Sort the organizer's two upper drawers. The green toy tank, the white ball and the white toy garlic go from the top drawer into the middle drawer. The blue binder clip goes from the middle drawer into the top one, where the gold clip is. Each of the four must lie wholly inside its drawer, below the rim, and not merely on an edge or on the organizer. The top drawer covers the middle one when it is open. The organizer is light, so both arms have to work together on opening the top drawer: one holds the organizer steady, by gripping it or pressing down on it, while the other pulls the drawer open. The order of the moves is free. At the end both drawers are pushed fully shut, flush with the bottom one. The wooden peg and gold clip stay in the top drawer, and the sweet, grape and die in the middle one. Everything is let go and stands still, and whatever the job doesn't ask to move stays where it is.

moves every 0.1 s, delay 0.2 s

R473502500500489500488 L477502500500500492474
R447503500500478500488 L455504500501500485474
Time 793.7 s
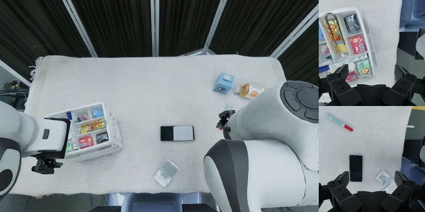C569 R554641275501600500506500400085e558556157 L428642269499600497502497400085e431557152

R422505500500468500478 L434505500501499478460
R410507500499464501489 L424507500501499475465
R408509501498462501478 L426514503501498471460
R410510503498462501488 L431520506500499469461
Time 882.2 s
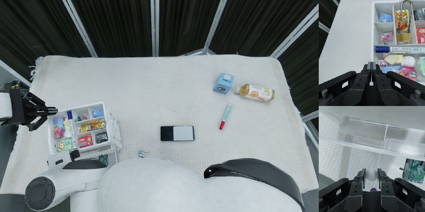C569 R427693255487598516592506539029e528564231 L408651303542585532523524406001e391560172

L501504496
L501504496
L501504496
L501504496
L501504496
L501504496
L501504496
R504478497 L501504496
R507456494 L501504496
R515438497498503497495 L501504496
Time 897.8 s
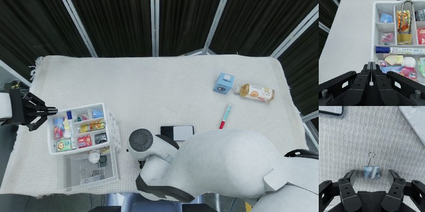C569 R484713272492600498517499401062e548562237 L408651303542585532523525406001e391560172

R501498499 L501504496
R501498499500500499460 L501504496
R502498499500500499460 L501504496
R502498499500500499460 L501504496
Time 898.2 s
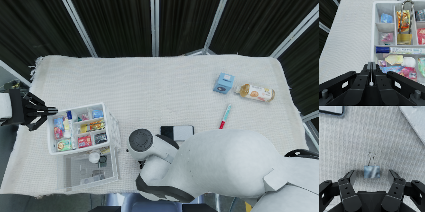C569 R484713272492600498517499401059e548562237 L408651303542585532523525406001e391560172

R503499500500500499460 L501504496
R503499499500500499471 L501504496
R503500498500500499472 L501504496
R503500498500500499472 L501504496
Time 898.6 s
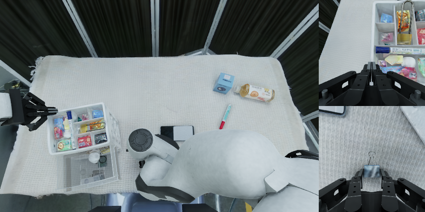C569 R484712272492600498517500402028e548562236 L408651303542585532523525406001e391560172

R502500498 L501504496
L501504496
L501504496
L501504496
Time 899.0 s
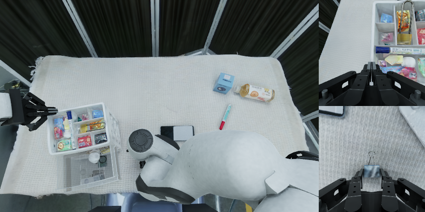C569 R484712272492600498518500402028e548561236 L408651303542585532523525406001e391560172

R501477500 L501504496
R502456501 L501504496
R504456502 L501504496
R510460503503497498490 L501504496
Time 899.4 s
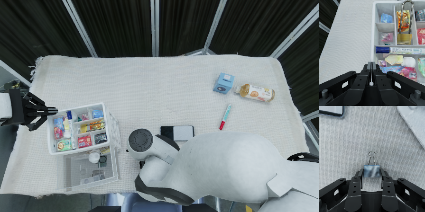C569 R483708271491600496517498401028e549559232 L408651303542585532523525406001e391560172

R511470501503496498490 L501504496
R507474499501494499490 L501504496
R504475500501493500490 L501504496
R504476503502494499490 L501504496
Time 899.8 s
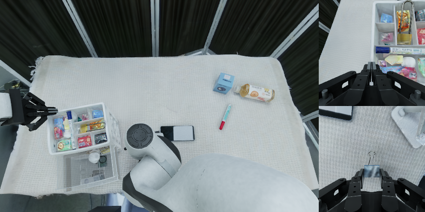C569 R484697271492600497521498402028e548553218 L408651303542585532523525406001e391560172

R504481505503495498490 L501504496
R505480507505494497490 L501504496
R499458505505484498490 L501504496
R492437502505474500490 L501504496
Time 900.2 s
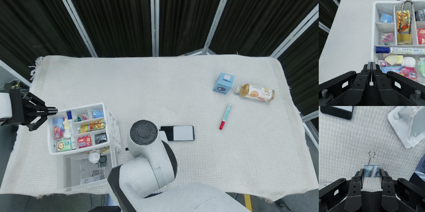C569 R487692270491599494526497404028e540551202 L408651303542585532523525406001e391560172

R486419502505466502490 L501504496
R482410501505463503490 L501504496
R473421495504461504490 L501504496
R466435489503461504490 L501504496
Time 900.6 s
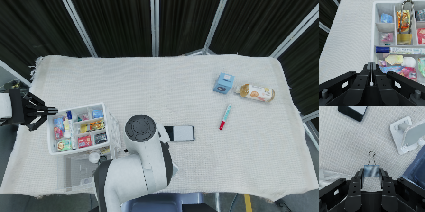C569 R486675270493600494554498416028e534552183 L408651303542585532523525406001e391560172

R450460483501461504490 L501504496
R438478480500461503490 L501504496
R429490479499461503490 L501504496
R423496478497460503490 L501504496
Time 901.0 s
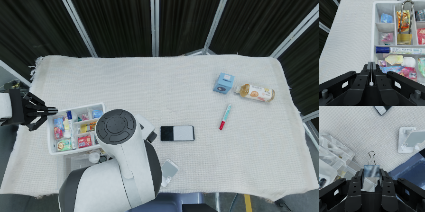C569 R477660266493600496579503439028e535553172 L408651303542585532523525406001e391560172

R420499480496461503490 L501504496
R419499483495463504490 L501504496
R425499488495468506490 L501504496
R432498491494472507490 L501504496
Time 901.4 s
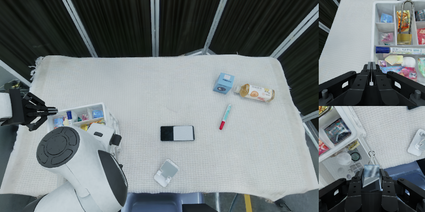C569 R456659257499600496598500480028e536552182 L408651303542585532523525406001e391560172

R443497496493479507490 L501504496
R451497498493484507490 L501504496
R455499497494487506490 L501504496
R458501495495488505490 L501504496
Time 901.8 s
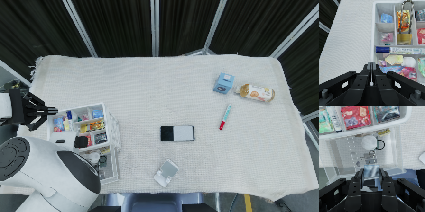C569 R443659254499600495600501506028e537551199 L408651303542585532523525406001e391560172

R465509496496492504490 L501504496
R471516498496495503490 L501504496
R479529502497498503490 L501504496
R483539504497500503490 L501504496
